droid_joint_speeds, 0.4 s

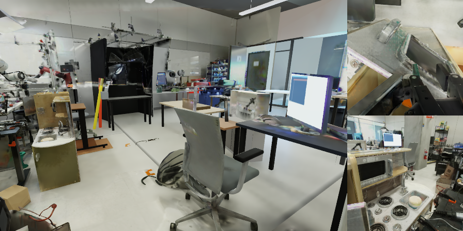R joints 23 16 37 -109 -19 118 62, 344 486 414, 7 -10 -99, -12 99 -11, 30. Camera 920 -2489 691, 47 86 -22, 88 -48 0

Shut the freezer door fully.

[0.08, 0.14, -0.13, 0.15, -0.42, -0.03, 0.31, 0.65]
